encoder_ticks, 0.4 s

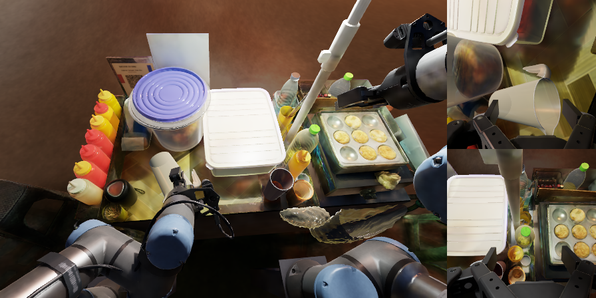R joints -71 -55 -112 -76 81 14, 379 -356 413, 48 0 -88, 2 -100 1, 88. L joints -119 -74 -152 -10 109 52, 307 75 143, 62 2 -78, -76 -22 -61, 87. Camera 77 -6 758, 50 -7 -86, -8 -100 4
1235,1428,769,1185,2974,2211,88,689,1211,321,1929,3286,2643,87

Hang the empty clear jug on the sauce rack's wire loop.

1235,1428,769,1185,2974,2211,88,549,946,335,2192,3534,2838,88
